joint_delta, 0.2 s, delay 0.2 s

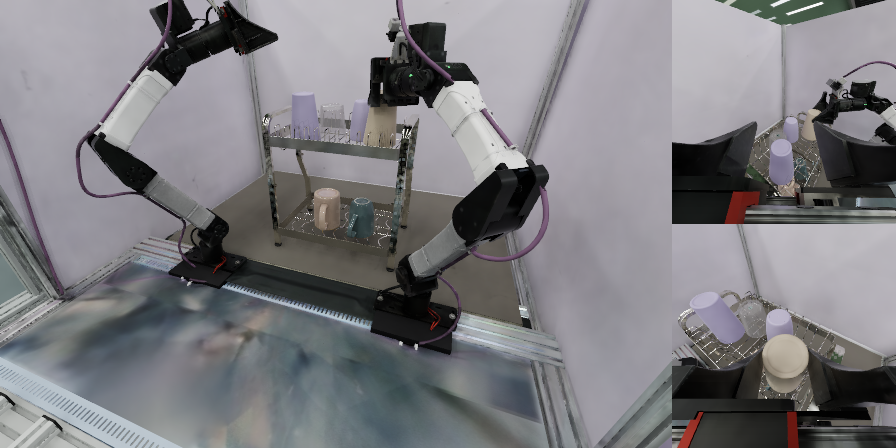R joints 41 56 90 -40 5 -1, 230 -137 465, 81 58 -12, 59 -81 0, 66. L joints -25 54 97 -20 26 -11, 174 140 601, 57 -74 35, -79 -61 0, 91. Camera -578 -304 584, 81 29 -51, 34 -94 0

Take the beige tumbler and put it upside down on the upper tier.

R493506494497490488459 L500500500500500500501
